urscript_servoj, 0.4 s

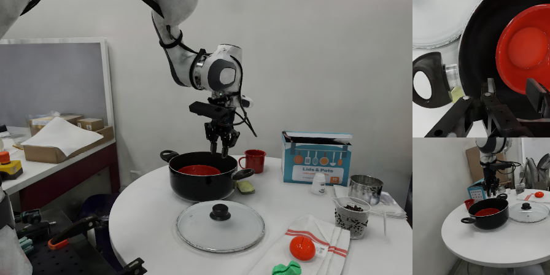R joints -3 37 10 -103 -1 139 5, 650 101 152, -1 12 -99, -4 99 12, 43. Camera 13 -484 440, 68 69 -26, 71 -70 0
servoj([-0.0480, 0.6449, 0.1820, -1.7940, -0.0217, 2.4313, 0.0794])
rq_move(132)

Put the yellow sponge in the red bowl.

servoj([0.0343, 0.8251, 0.0622, -1.4446, -0.0240, 2.2245, 0.3932])
rq_move(35)
